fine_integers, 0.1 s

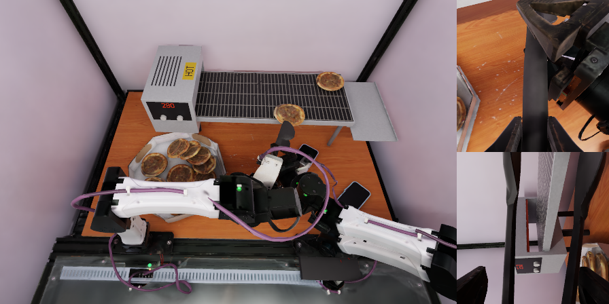R 235 -118 220, 91 41 -5, -6 1 -100, 66. L 127 -82 251, 69 -27 -67, -36 -93 0, 18. Camera -147 1 851, 52 2 -85, 2 -100 -2
23484,-11822,21958,-14094,9387,-8452,6557,12749,-8155,25051,26956,-5079,12036,1758

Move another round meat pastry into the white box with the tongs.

25414,-13037,21815,-13648,9420,-8583,6072,14426,-9505,24081,26890,-5330,11721,1225
